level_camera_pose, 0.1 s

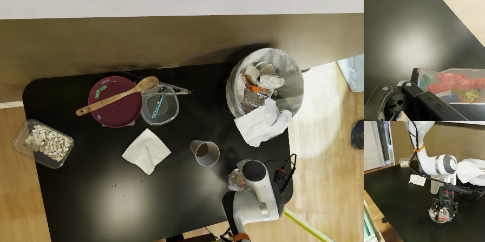R 501 724 -356, 50 69 -52, -49 -26 -83, 80. Camera 821, 21 98 -5, 98 -21 0
R625681161550569448451474417080

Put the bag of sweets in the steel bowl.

R625680160550570448451474417072
